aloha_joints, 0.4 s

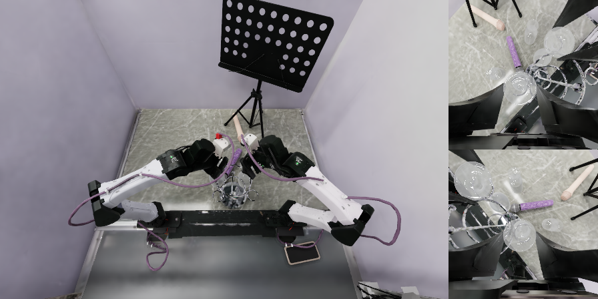R joints 43 57 64 -50 -7 -5, 180 -108 258, 46 59 -67, 79 -62 -1, 69. L joints -62 71 73 -44 -9 -9, 177 22 267, 50 -57 -65, -74 -67 1, 69. Camera -187 9 969, 53 -2 -85, -1 -100 2
[-1.081, 1.244, 1.270, -0.769, -0.158, -0.162, 0.82, 0.755, 0.999, 1.124, -0.871, -0.124, -0.083, 0.83]

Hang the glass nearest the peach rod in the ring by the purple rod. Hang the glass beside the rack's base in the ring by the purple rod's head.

[-1.072, 1.225, 1.182, -0.707, -0.163, -0.164, 0.34, 0.745, 0.988, 1.068, -0.820, -0.108, -0.076, 0.33]
